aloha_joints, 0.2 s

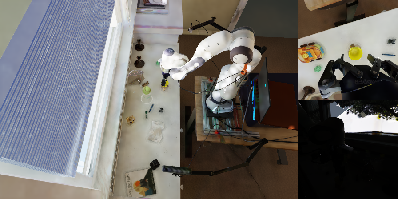R joints -8 -7 -7 -151 -2 144 2, 411 -109 97, 0 0 -100, 26 97 0, 88. Camera 473 728 1394, 4 -46 -89, -100 -7 0
[-0.137, -0.129, -0.128, -2.632, -0.027, 2.517, 0.037, 1.00]

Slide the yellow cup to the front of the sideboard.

[-0.135, -0.102, -0.129, -2.641, -0.017, 2.555, 0.031, 1.00]
